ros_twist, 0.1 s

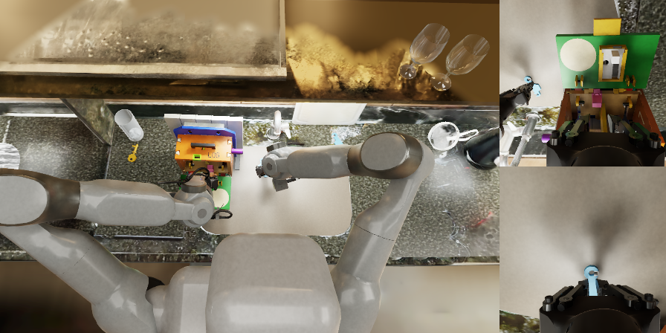R 460 -74 11, 25 9 -96, -32 95 0, 14. L 379 120 208, 52 0 -85, 2 100 1, 29. Camera 50 -5 1217, 33 -1 -94, 1 -100 1

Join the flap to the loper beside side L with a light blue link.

right_twist: {linear: {x: 0.004, y: 0.001, z: 0.051}, angular: {x: 0.00, y: 0.00, z: 0.00}}
right_gripper: {position: 0.001}
left_twist: {linear: {x: 0.000, y: 0.000, z: 0.000}, angular: {x: 0.00, y: 0.00, z: 0.00}}
left_gripper: {position: 0.028}
